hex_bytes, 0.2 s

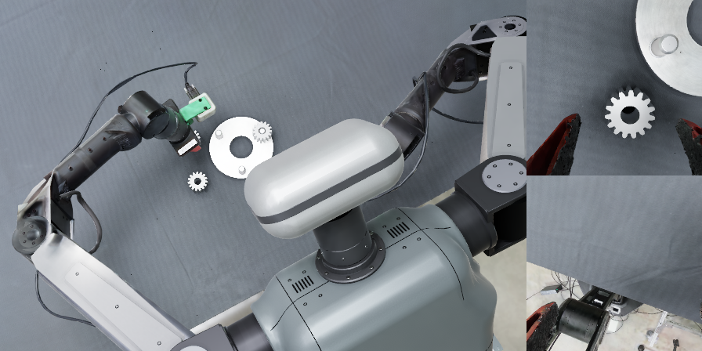R 180 1253 257, -20 96 -19, 73 28 63, 92. L -159 1312 392, 21 97 14, 55 0 -83, 63. Camera 1368, 0 97 23, 100 0 0

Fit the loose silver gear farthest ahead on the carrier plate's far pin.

8008008008008008000067F87F48268008008004DF
